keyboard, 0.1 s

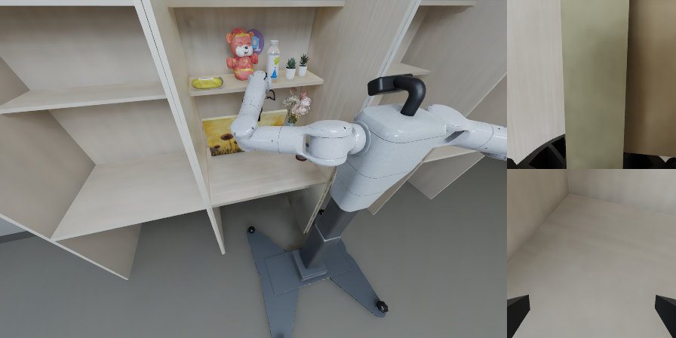R 741 617 929, -48 60 64, 81 1 59, 89. L 6 499 944, -8 93 36, -22 -37 90, 16. Camera 821, 0 69 72, 100 0 0

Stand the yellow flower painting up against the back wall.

L> a1 r1 w2 x16
